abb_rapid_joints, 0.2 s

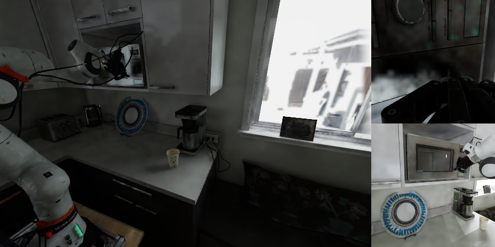R joints -7 -22 15 -113 -16 154 -65, 624 98 601, 89 -6 -45, -45 4 -89, 0. Camera -188 -683 644, 86 36 -36, 38 -92 -2
MoveAbsJ [-6.9,-21.6,15.0,-112.6,-16.5,153.8,-65.2], vmax, fine, tool0;
g_MoveTo 0.0;

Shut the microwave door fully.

MoveAbsJ [-8.5,-18.3,16.2,-109.5,-18.6,154.5,-63.9], vmax, fine, tool0;
